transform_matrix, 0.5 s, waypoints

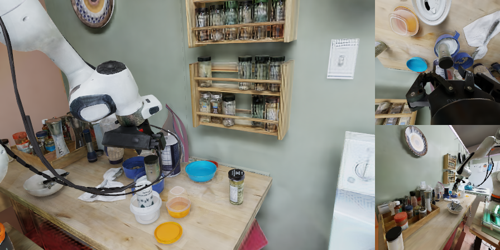R 486 -58 145, 42 13 -90, -26 97 2, 69. Camera -81 -607 528, 77 53 -35, 54 -84 -7
matrix: -0.871 -0.258 0.419 0.486 -0.223 0.966 0.131 -0.058 -0.438 0.020 -0.899 0.145; gripper: 0.069

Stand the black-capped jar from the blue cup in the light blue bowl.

matrix: -0.874 -0.261 0.410 0.486 -0.235 0.965 0.113 -0.061 -0.425 0.002 -0.905 0.105
